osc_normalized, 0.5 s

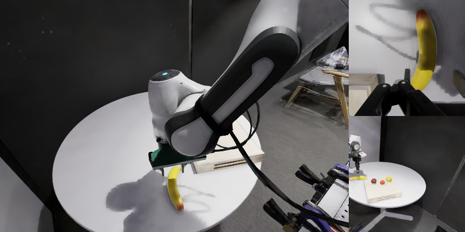R 533 331 101, 0 -1 -100, 44 90 -1, 63. Camera 220 526 585, 68 -46 -57, -59 -81 -4

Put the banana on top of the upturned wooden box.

[0.021, 0.017, -0.350, 0.010, 0.001, -0.063, -0.43]
